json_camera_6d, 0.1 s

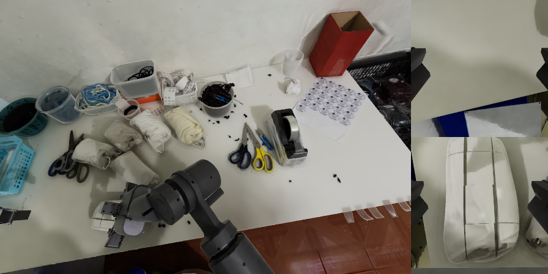R -245 217 517, -56 36 75, 12 -86 50, 76. L -526 209 505, 11 36 93, 99 6 -13, 78. Camera 651, -9 -48 -87
{"right": {"position": [-0.245, 0.217, 0.517], "rotation": [-0.820, -0.372, -0.435, 0.124, -0.857, 0.501], "gripper": 0.076}, "left": {"position": [-0.526, 0.209, 0.505], "rotation": [0.099, -0.931, 0.351, 0.989, 0.055, -0.134], "gripper": 0.078}}

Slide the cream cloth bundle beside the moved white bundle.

{"right": {"position": [-0.207, 0.206, 0.509], "rotation": [-0.814, -0.453, -0.365, 0.223, -0.823, 0.522], "gripper": 0.077}, "left": {"position": [-0.526, 0.209, 0.505], "rotation": [0.099, -0.931, 0.351, 0.989, 0.055, -0.134], "gripper": 0.078}}
